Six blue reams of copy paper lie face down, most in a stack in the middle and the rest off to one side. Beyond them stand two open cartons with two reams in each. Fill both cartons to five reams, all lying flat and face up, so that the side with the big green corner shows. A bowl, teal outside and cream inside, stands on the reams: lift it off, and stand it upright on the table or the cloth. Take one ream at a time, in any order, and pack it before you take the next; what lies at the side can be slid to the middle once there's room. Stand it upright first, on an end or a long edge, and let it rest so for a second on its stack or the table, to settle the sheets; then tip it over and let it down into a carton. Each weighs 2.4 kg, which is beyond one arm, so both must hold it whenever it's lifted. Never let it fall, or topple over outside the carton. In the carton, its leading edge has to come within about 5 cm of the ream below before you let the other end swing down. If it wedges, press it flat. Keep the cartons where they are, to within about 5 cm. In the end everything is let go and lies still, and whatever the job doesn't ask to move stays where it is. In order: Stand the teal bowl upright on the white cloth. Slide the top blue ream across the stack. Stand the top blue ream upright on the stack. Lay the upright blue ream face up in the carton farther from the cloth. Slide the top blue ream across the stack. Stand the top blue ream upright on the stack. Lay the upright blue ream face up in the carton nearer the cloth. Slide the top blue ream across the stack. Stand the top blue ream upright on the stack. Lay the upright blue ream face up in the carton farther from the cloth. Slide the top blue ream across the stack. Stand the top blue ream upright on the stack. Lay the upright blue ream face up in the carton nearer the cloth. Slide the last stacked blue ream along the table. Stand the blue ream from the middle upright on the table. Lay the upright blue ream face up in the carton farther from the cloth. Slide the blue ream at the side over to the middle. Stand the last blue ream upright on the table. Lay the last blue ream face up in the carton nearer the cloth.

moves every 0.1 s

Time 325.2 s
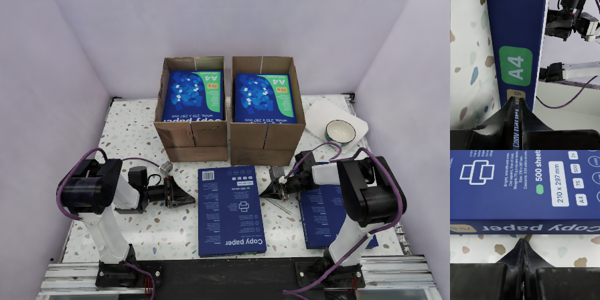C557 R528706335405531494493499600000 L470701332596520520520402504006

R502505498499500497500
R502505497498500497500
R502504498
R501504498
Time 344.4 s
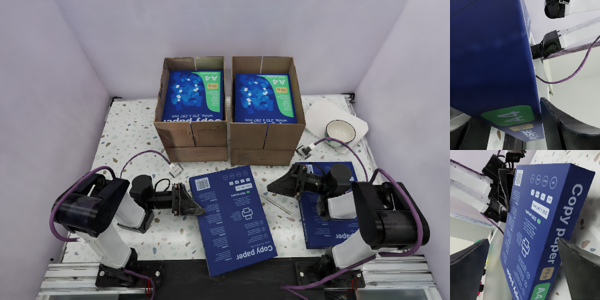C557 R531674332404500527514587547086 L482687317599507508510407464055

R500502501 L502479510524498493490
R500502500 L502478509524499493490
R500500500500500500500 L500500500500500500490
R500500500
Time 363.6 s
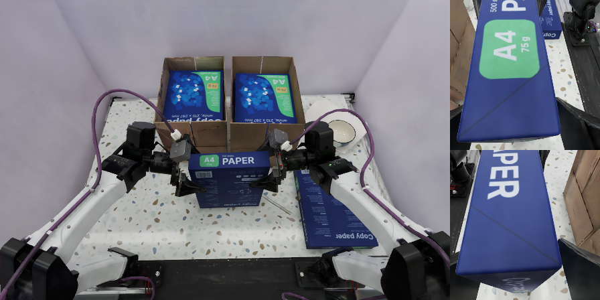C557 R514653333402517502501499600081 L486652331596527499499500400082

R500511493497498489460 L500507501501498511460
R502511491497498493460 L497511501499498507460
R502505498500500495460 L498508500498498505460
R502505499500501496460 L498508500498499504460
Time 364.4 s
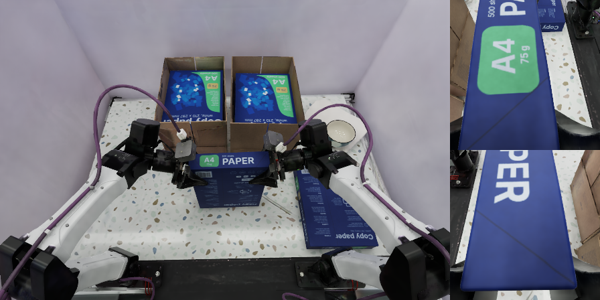C557 R514654331403524498498500600048 L486653331594533500499502400049

R501482499499501499490 L497485500498498502490
R501475499 L497478499
R500468498500500501490 L498470497499499499490
R500461498501500503490 L498463496
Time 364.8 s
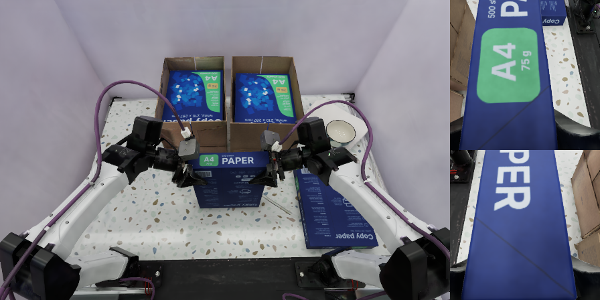C557 R514654331405530499499501600048 L486653332592539500500500400048

R499454497502500505490 L498456496501500496490
R499447498504500507490 L498450496503500494490
R499441500507499508490 L498444497506500492490
R499436502510499509490 L498438499510500490490
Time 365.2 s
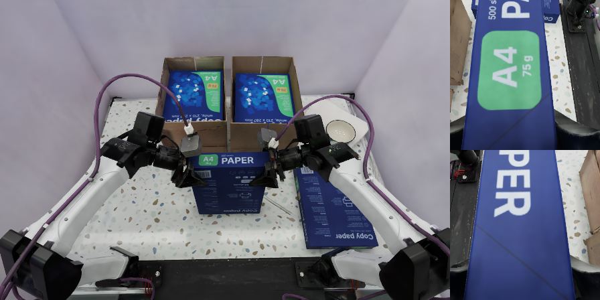C557 R514652329406534497500508600048 L485650330590543497500492400048

R499432504512499510490 L498434501512500489490
R498432504513499510490 L498434501513500490490
R498433503513499510490 L498434500513500490490
R498433503513499510490 L497435500513500490490
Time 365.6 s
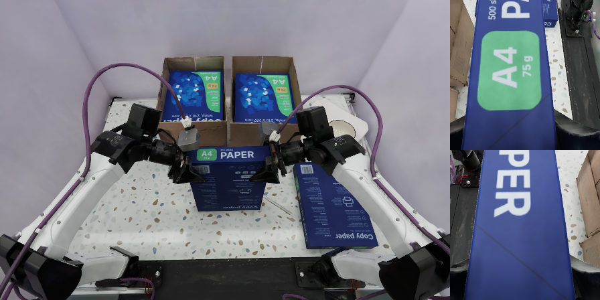C557 R513644329406534497499507600048 L485643330590543498501494400048

R497434502513499510490 L497436499513500489490
R497434501513498510490 L497436498512500489490
R497434501513498510490 L497436497513500489490
R497433500513498510490 L497435497513500489490
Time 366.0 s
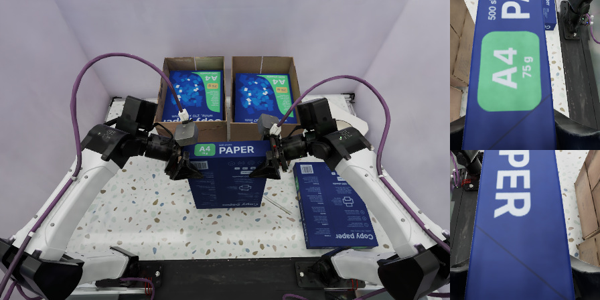C557 R513638329406534497499506600048 L484636329590544499502495400048

R497433499514498510490 L497434496514500489490
R496432499514498511490 L497434495514500488490
R496433498514498511490 L497434494514500488490
R496433498514498511490 L497434494514500488490
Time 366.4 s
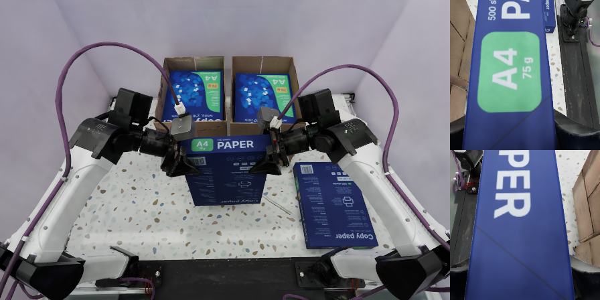C557 R512631328406535496498505600048 L483630328590545501503496400048

R496432497514497511490 L497434493514500488490
R496432497515497511490 L497433493515500488490
R496432496515497512490 L497433492515500488490
R495432495515497512490 L496433491516500488490
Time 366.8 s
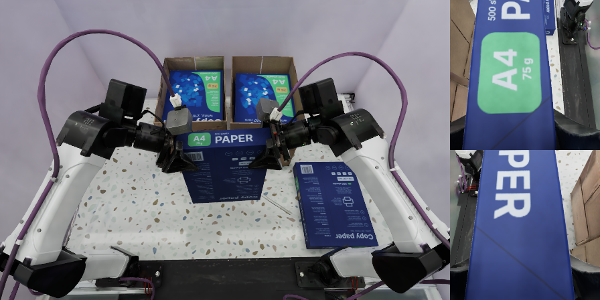C557 R511624328406535495496503600048 L482623328589545503504497400048

R495432495515497512490 L497434490516500488490
R496432494515497512490 L497434490516500487490
R496436494515497512490 L498438490516500487490
R497441495515497512490 L499442491515501487490
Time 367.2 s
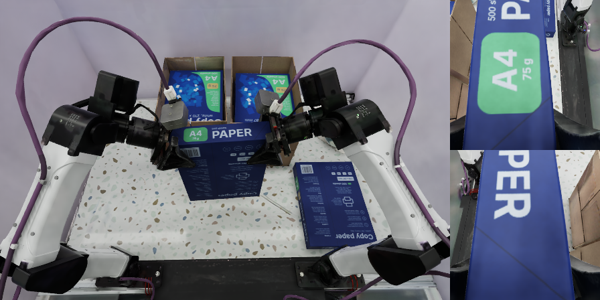C557 R510618327407535494494501600048 L481617327589546505506499400048

R498444495514497512490 L499445492515501487490
R498445496514497512490 L500447492515501487490
R498446495515497513490 L500447492516501487490
R498446495515497513490 L499447492517501487490
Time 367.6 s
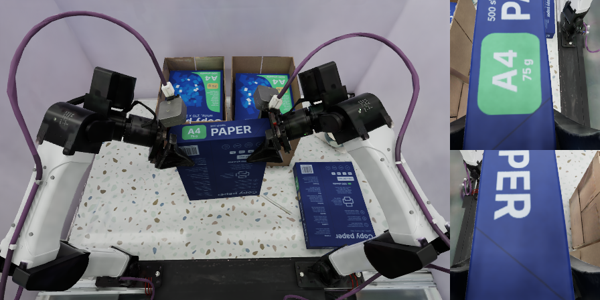C557 R510616327407536493494502600048 L481615326589546505507499400048

R498446495516498513490 L499447492517501487490
R498445495516498513490 L500447492517501487490
R498446495516498513490 L500447492517502487490
R499446495516498513490 L500448492517502487490
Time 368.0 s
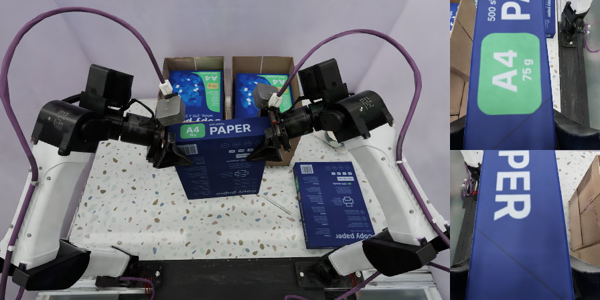C557 R509614327407536493493501600048 L480613326588546506507500400048

R499447495515498513490 L501449492517502487490
R499448494515497513490 L501450491517502486490
R499449494515497513490 L501450491517502486490
R499449495515497513490 L501451492517502487490
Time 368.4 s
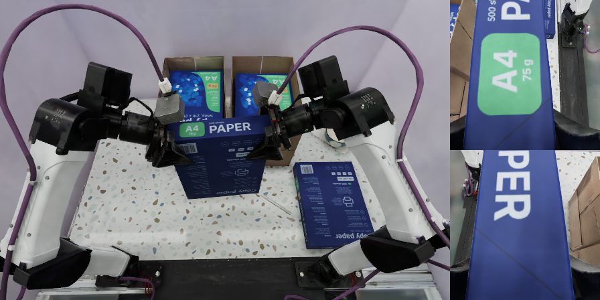C557 R509613327407536493493501600048 L480612326588546507508499400048

R499450495516498514490 L501451492517502487490
R499450495516498514490 L501451492517502487490
R499452495516498514490 L501453492517502487490
R499452495516498514490 L501453492517502486490
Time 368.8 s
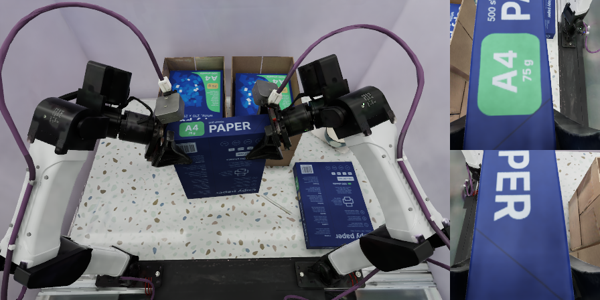C557 R509612327407536493492501600048 L480611326588547507508500400048

R499452495515498514490 L501453492517502486490
R499454495515498513490 L501454492517502486490
R499455495515498513490 L501455492517502487490
R499457495514498513490 L501457493516502487490
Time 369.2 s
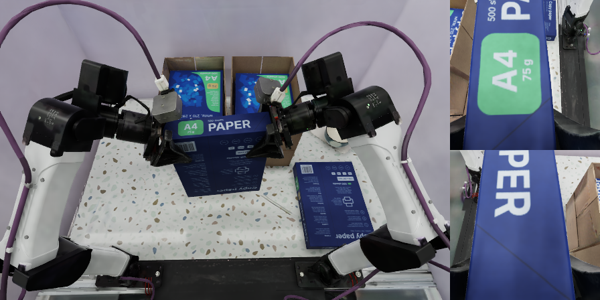C557 R509609326406534494493498600048 L480608325589545508508502400048

R499464497513497512490 L502462494514502488490
R498473500511497509490 L502470497512502490490
R498478503510497508490 L501474500511501492490
R498479505511498508490 L501475501512501492490
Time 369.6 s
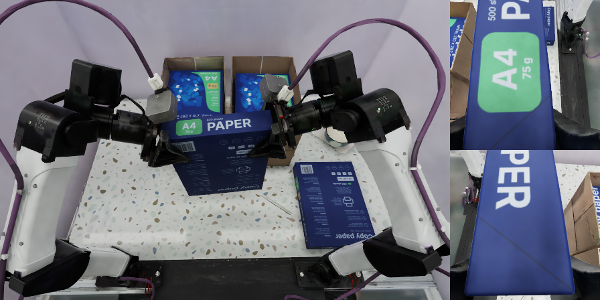C557 R509606324405531494493496600048 L480605323590542508507504400048

R498480505511497507490 L501476501512501492490
R498481505510497507490 L501477502511501492490
R498481505510497507490 L501477502511501492490
R497482505510497507490 L501477502511501492490
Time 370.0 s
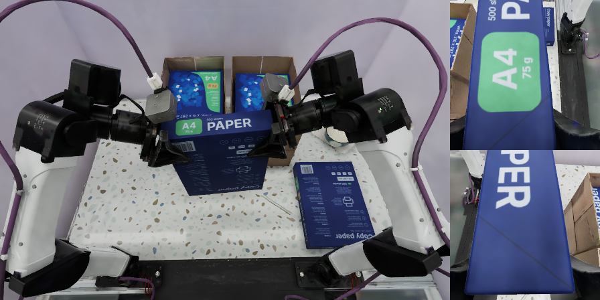C557 R509605324405531495493496600048 L480605323591542508507504400048

R497482506511497507490 L501478502512501493490
R497482506511497507490 L501478502512501493490
R497482506511497507490 L501478502512501493490
R497482506511497507490 L501478502512501493490
R497482506511497507490 L501478502512501493490
R497482506511497507490 L501478502512501493490
R497482506511497507490 L501478502512501493490
R500500500500500500490 L500500500500500500490
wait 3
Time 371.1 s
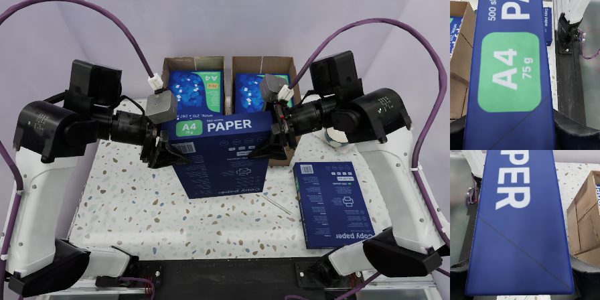C557 R509606323405532494493499600048 L481605322590542507507501400048

R500498503503500501490 L500498503
R500497504504500501490 L500498504503500499490
R500497504504500501490 L500497504504500499490
R500497504504500501490 L500498504504500499490
R500497504504500501490 L500498504504500499490
R500497504504500501490 L500498504504500499490
R499495506506500502490 L500494505506500498490
R499492507507499503490 L500491506508500497490
R498489508509499505490 L500488507510500496490
R498486509511499506490 L500485508512500495490
R498483511513498507490 L500482509514500494490
R497480512515498508490 L500479510516500493490
R497478513516498509490 L500477510517500493490
R496476514517497510490 L500474511519501492490
R496477513517497509490 L501475511518501492490
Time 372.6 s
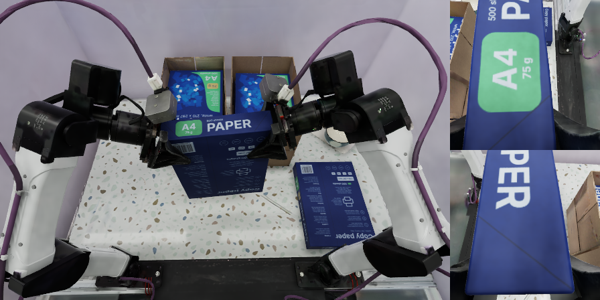C557 R509605324405531494493498600048 L480605323590542508507502400048

R497477513516497509490 L501475510517501492490
R497478512515497509490 L501476509517501492490
R497478511515497509490 L501476509516501492490
R497478511515497509490 L501476509516501492490
R497479511515497509490 L501476508516501492490
R497479511515497509490 L501476508516501493490
R497479511514497509490 L501476508516501493490
R497479510514497508490 L501476508516501493490
R497479510514497508490 L501476508515501493490
R497479510514497508490 L501477508515501493490
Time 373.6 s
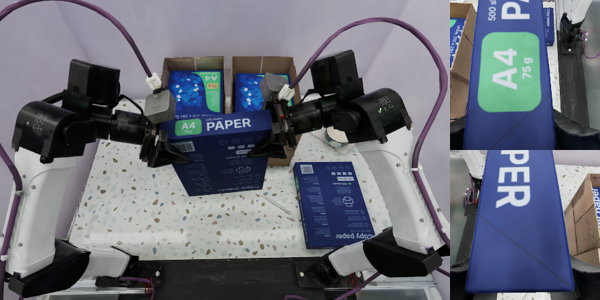C557 R509605324405531494493497600048 L480605323591542508507504400048

R497479510514497508490 L501477508515501493490
R497480510514498508490 L502477508515501493490
R497480510514498508490 L501478508515501493490
R497480510514497508490 L501478508515501493490
R497480510514498508490 L501478508515501493490
R497480510514498508490 L502478508515501493490
R497480510514497508490 L502478508515501493490
R497480510514497508490 L501478508515501493490
R500500500500500500490 L500500500500500500490
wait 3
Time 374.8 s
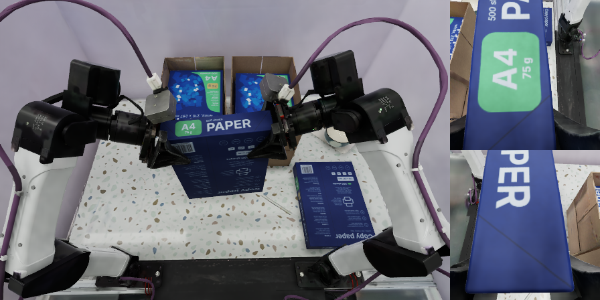C557 R509605323405531494493499600048 L480605322590542507507502400048

R500498503 L500498503
R500497504504500501490 L500498504504500499490
R500497504504500501490 L500498504504500499490
R500497504504500501490 L500498504504500499490
R500497504504500501490 L500498504504500499490
R500497504504500501490 L500498504504500499490
R498487506508499503490 L499486505509500498490
R496476508513497505490 L499475506514499496490
R494466510518496508490 L498464506519499494490
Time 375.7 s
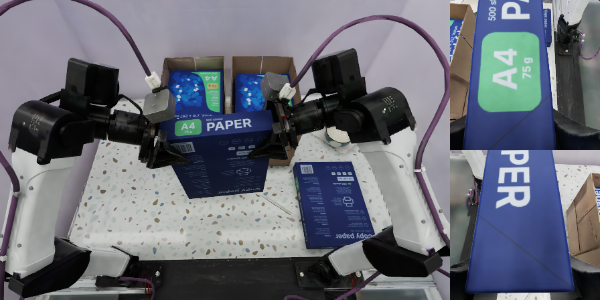C557 R509602322405531494493497600048 L480603321591541508507503400048

R492461514521494510490 L498458508523498493490
R489461514524493510490 L496457508527498495490
R486461514527492509490 L495457508529497496490
R486468514531492508490 L496465509533498498490
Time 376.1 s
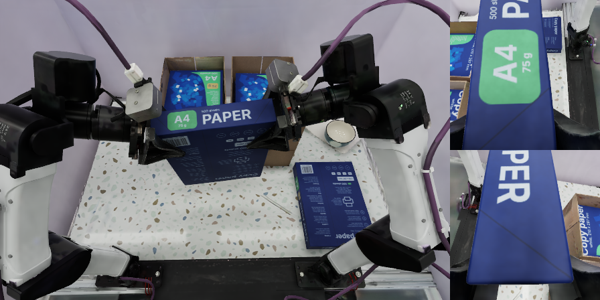C557 R508593322404527495490483598048 L479593320592537516510517402048

R487475514534493508490 L497472511536500499490
R489480515537494508490 L499477513540502499490
R488479515542494509490 L499477513545503500490
R489477513546494510490 L501475512549505500490
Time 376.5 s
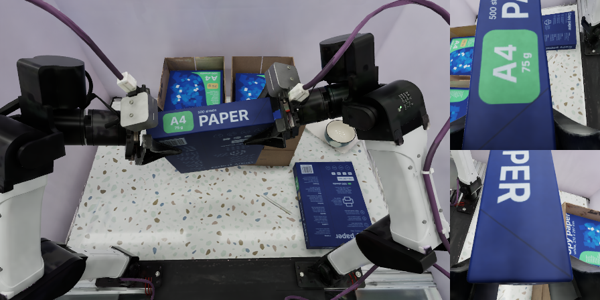C557 R506593324403525495487470595048 L477593321590536523512531406048

R490473512549494510490 L502471512552505500490
R491470511552495511490 L503469513554507500490
R490468512554495511490 L503466514556507499490
R489467513556494511490 L503465516558507500490
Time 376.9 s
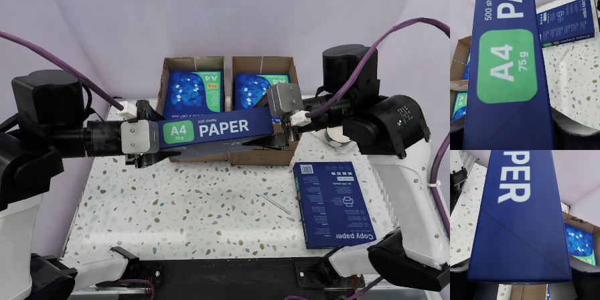C557 R506594324403524498487452587048 L477594321590535527507550414049

R489465514558494511490 L504463517559507500490
R488464515561495511490 L503461519561507499490
R487463516562496511490 L503460521562507500490
R484463521563497510490 L499458527562508498490
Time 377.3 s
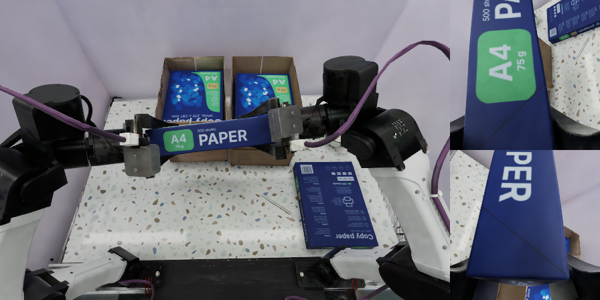C557 R505596325402522502487435575049 L476595323589531532502568426050

R480461526564498509490 L497454532562508497490
R476460533563497507490 L492453540561507495490
R474458535562496505490 L490451543560505493490
R472457535559494504490 L487449544558503492490
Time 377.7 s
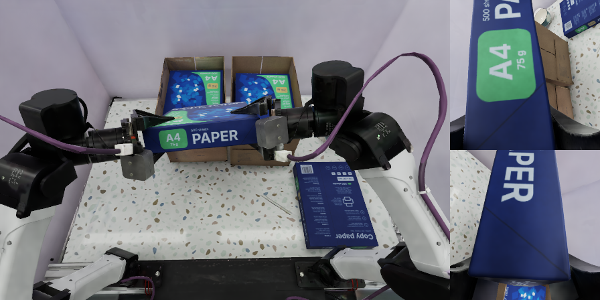C557 R502598332403523507487423562049 L472599330591525533502578438050

R470456536557493503490 L484446546557500491490
R470454536555492502490 L482442546555499492490
R475449525552493504490 L488436536554500493490
R475451524551493504490 L486436538553500493490
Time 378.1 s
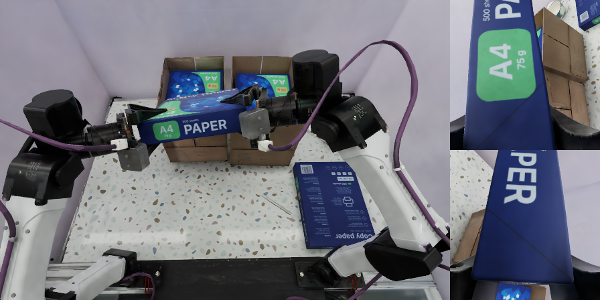C557 R497599341404526508482418554050 L468601338591519537506582444050

R472456526548493503490 L483440542551499493490
R469461530546493502490 L479444546549498494490
R470462526544493503490 L481445543547498495490
R474465521543493504490 L484446539546499496490
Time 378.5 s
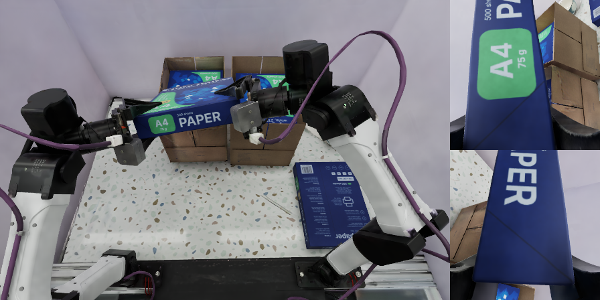C557 R494598346404528509480416550050 L464601342591514540510585448049

R474467520541494504490 L484447540544500496490
R473467521540494504490 L483446541544500497490
R471467523540494504490 L480445543544499497490
R470469523540493504490 L480446544544499498490
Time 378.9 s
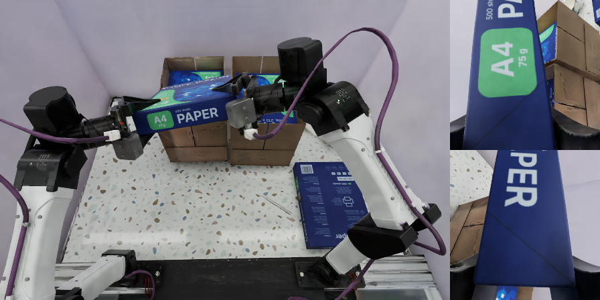C557 R493599349405529510480415549050 L463602346591512539512584448049

R472469519539493504490 L481446540544499499490
R474469516537493504490 L484448536542499499490
R476470513536494504490 L486449532541499499490
R478471511534494504490 L487451529539499499490
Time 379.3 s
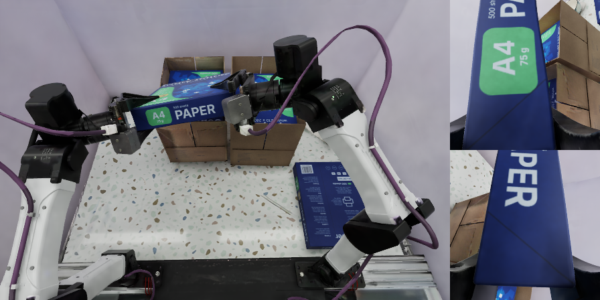C557 R492599352405529512480415549050 L462602349592510538513584447049

R479472510532494504490 L488454526538499500490
R479473510531494504490 L488455524537497501490
R479474509530493504490 L489456522537495502490
R479474509530493504490 L490457521537494502490
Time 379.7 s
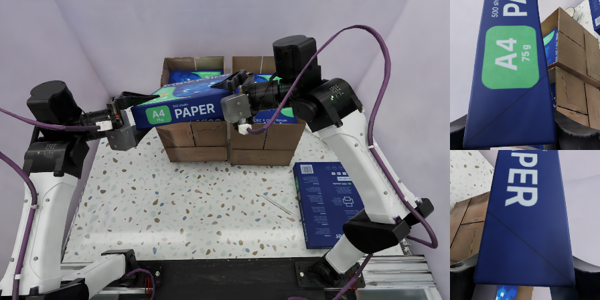C557 R492600352405529513481416550050 L462603349594507533513582445048

R479473509530493504490 L490457521537493502490
R479473509530493504490 L490457521537493502490
R480473509531493504490 L490456521537493503490
R480472508531493504490 L490455520538493503490
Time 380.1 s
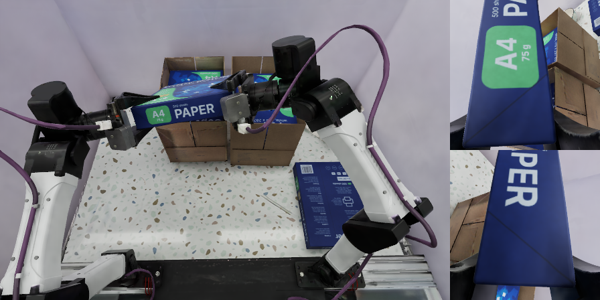C557 R492600352405530513481416551050 L462603350594507533514582444048

R480471508532493505490 L490454520538493503490
R480471509531493505490 L490454520538493503490
R481471509531493505490 L491454519538493503490
R484472508530493504490 L493456518537494503490
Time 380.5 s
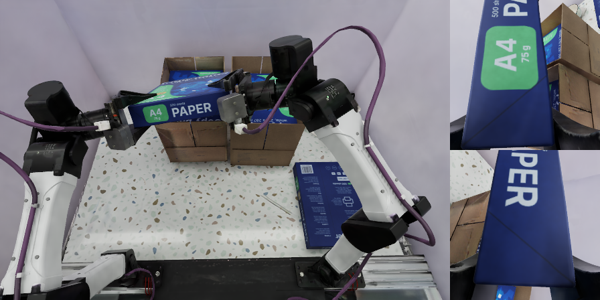C557 R490600354405528514481414548050 L460602351593507536514584448048

R487474506528493504490 L496457515535495502490
R489475502525493503490 L499459511532497502490
R491477500522494503490 L500461509529498502490
R491480498519494503490 L500464506526498501490
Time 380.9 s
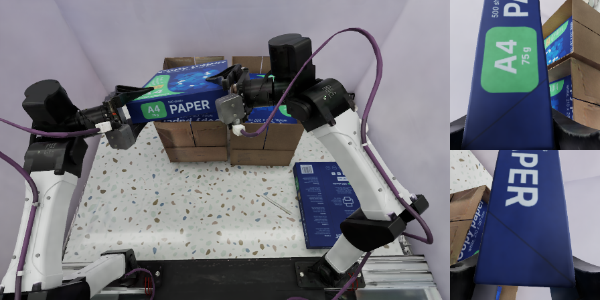C557 R489597356405526516482410539050 L459600353592505538514589456048

R492483497516494503490 L501466505524499501490
R492485496514494502490 L501469504521499501490
R493488495511495502490 L501471503519500500490
R493489494510495502490 L502473502517500500490
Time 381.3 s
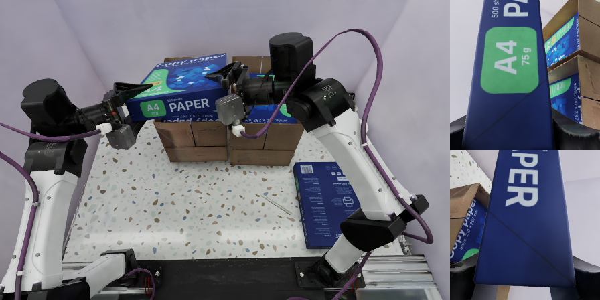C557 R489596357405525517482408535050 L459598354592504539513591461048

R493490494510495502490 L502473502517500500490
R493490494510494502490 L502473501517500500490
R493490494509494502490 L501473501517500500490
R493490494509494502490 L502473501517500500490
R493490494509494502490 L502473501517500500490
R493490494510494502490 L502473501517500500490
R493490494509494502490 L501473501517500500490
R493490494509494502490 L501473501517500500490
R493490494509495502490 L501473501517500500490
R493490494509495502490 L502474501516500500490
R493491494508495502490 L502474501516500500490
